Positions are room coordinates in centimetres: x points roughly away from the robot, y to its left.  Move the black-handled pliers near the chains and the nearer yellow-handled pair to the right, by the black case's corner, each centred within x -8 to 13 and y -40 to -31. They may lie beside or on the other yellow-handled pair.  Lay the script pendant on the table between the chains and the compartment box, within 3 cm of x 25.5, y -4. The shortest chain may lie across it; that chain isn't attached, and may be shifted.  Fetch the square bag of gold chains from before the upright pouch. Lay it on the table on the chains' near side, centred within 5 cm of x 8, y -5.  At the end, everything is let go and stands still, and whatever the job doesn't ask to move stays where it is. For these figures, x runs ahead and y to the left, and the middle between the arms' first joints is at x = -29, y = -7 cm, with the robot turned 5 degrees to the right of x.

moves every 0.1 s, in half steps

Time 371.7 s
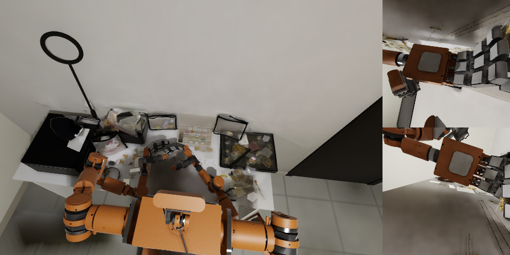C558 R478814375423513438531422446112e580803275 L468804386598484490519582554114e371772341

L504504496
L502504498
hold
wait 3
R500498500 L502498498
R500494500 L502494498
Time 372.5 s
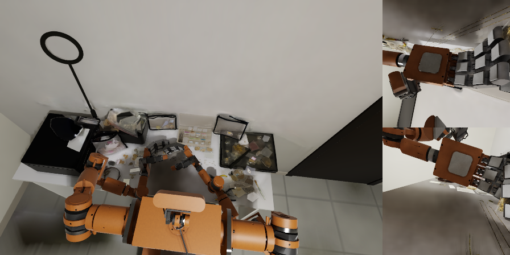C558 R477814375422512438531422446112e582803276 L468805386598484490519582554114e372772341

R500490500e545504526 L502490498
R500486500e564502540 L502486498
R502482502 L500484500
R502480500 L500482502
R502484500e544494536 L500484500
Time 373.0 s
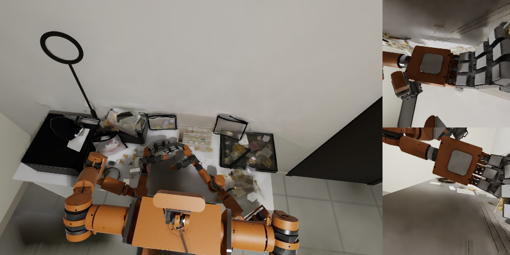C558 R478811374423512438531421447112e592803283 L468802385598485490518583553114e371771342

R502488502e535494531 L500488500
L500494502
hold
hold
hold
R501498494 L501498494
